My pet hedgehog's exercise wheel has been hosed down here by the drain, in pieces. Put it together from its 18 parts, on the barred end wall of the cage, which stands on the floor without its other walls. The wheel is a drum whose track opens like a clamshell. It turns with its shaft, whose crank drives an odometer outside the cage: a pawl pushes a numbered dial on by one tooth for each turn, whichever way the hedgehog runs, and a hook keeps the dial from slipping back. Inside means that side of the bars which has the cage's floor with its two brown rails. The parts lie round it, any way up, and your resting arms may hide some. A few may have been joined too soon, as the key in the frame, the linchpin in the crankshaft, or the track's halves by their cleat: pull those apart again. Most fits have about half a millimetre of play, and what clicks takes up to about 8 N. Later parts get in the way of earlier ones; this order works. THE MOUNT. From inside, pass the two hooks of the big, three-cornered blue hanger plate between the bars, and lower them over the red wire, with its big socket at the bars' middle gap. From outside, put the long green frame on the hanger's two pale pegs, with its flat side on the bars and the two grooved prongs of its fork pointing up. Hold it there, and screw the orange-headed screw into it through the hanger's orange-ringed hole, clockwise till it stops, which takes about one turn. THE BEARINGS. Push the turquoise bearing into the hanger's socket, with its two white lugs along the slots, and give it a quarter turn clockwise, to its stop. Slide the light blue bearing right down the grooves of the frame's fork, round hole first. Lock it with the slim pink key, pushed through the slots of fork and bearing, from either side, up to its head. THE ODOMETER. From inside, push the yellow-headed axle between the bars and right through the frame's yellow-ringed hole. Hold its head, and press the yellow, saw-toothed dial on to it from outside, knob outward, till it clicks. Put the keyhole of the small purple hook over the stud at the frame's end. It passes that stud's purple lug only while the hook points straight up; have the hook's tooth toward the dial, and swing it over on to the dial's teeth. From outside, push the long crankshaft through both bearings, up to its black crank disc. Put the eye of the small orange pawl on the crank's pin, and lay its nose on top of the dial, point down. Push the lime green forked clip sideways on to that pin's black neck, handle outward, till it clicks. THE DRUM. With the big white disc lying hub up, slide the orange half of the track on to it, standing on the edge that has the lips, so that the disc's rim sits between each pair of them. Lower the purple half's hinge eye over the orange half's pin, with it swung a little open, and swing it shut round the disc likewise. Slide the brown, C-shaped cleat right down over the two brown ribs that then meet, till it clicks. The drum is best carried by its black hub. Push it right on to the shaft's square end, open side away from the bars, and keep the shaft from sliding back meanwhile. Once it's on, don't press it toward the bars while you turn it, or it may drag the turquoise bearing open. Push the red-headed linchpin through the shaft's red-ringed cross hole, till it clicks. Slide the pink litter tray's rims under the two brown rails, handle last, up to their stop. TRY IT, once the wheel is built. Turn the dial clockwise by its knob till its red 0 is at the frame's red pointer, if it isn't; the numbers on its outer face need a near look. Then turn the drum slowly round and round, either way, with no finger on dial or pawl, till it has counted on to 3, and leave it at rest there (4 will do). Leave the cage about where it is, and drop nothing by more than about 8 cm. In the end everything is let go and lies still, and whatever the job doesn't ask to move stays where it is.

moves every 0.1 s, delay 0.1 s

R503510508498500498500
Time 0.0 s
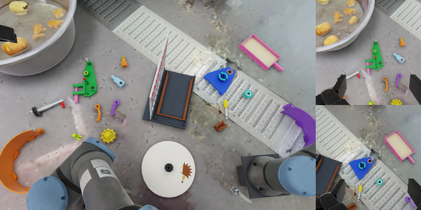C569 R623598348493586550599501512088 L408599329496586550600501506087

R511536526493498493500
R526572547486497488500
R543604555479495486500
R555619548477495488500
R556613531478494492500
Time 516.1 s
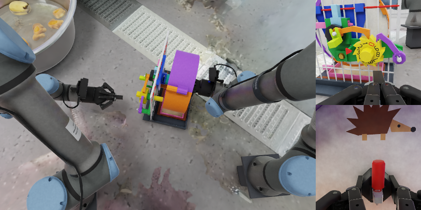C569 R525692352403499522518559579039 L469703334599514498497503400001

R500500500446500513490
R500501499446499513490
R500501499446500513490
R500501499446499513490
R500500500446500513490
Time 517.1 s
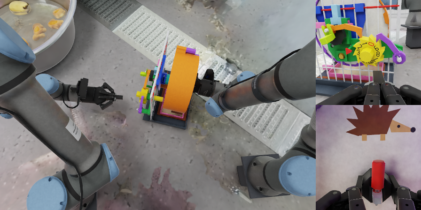C569 R525693352403499523493597476039 L469703334599514498497503400001

hold
R500500499500500500523
R500500499500500500523
R500500499500500500523
R501501499500500500518
R507501498500501499506
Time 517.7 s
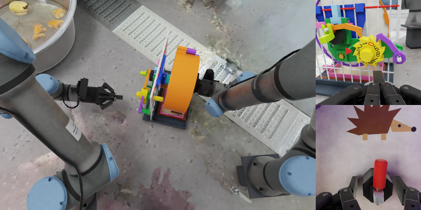C569 R525693352403499523493597476062 L469703334599514498497503400001

R512501497
R515500497500502500500
R515500497
R515500497500502500500
R515500497
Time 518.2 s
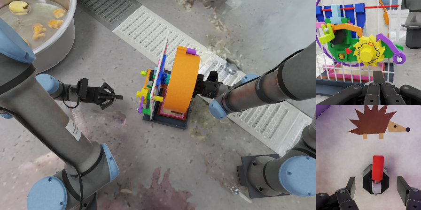C569 R531693351403499525493597476062 L469703334599514498497503400001

R515499496500502500500
R516500497
R516500496500503500500
R516500497
R511500497
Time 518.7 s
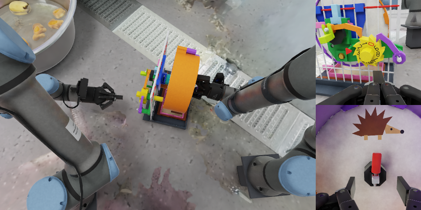C569 R538693349404500528493597476062 L469703334599514498497503400001

R512499498500501500500
R513500497500502500500
R517500496
R516500497500502500500
R511500497
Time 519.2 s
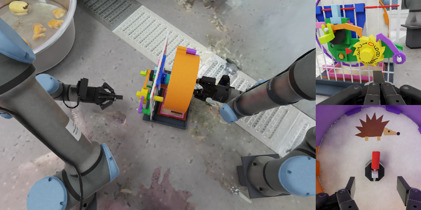C569 R544693348405500530492597476062 L469703334599514498497503400001

R510499498500502500500
R510500498
R513500498
R511500498501501500500
R510500497
